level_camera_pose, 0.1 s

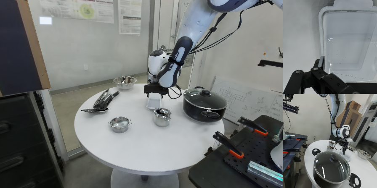R 102 440 853, 6 94 33, -99 0 17, 80. Camera 499, 1 44 90, 100 -2 0
R526610463506594533401500517080

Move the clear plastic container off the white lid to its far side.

R526603463506594533401500517039
